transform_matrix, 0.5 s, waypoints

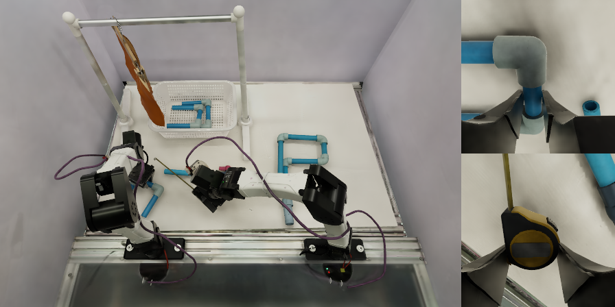R 164 104 58, 28 33 -90, 77 -64 1, 54. L 240 371 27, 9 23 -97, 91 -41 -1, 21. Camera -164 49 967, 49 0 -87, 0 -100 0
right matrix: 0.570 0.771 0.282 0.164 0.697 -0.636 0.331 0.104 0.435 0.008 -0.901 0.058; gripper: 0.054
left matrix: 0.403 0.911 0.091 0.240 0.880 -0.413 0.234 0.371 0.251 -0.014 -0.968 0.027; gripper: 0.021

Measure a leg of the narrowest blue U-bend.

right matrix: 0.570 0.772 0.281 0.164 0.697 -0.635 0.333 0.104 0.435 0.006 -0.900 0.058; gripper: 0.030
left matrix: 0.688 0.706 0.166 0.221 0.683 -0.708 0.180 0.368 0.245 -0.011 -0.969 0.045; gripper: 0.000
